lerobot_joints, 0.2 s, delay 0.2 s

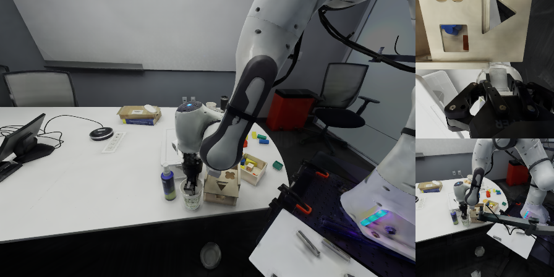R joints 23 41 7 -122 -15 161 4, 460 287 98, -2 -2 -100, -60 80 0, 40. Camera 162 524 598, 58 -59 -56, -69 -72 4
{"j1.pos": 23.4, "j2.pos": 40.6, "j3.pos": 6.5, "j4.pos": -122.1, "j5.pos": -14.6, "j6.pos": 161.1, "j7.pos": 4.1, "grip.pos": 45}

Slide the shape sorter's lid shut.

{"j1.pos": 23.3, "j2.pos": 41.5, "j3.pos": 6.4, "j4.pos": -121.9, "j5.pos": -14.8, "j6.pos": 163.2, "j7.pos": 4.1, "grip.pos": 62}
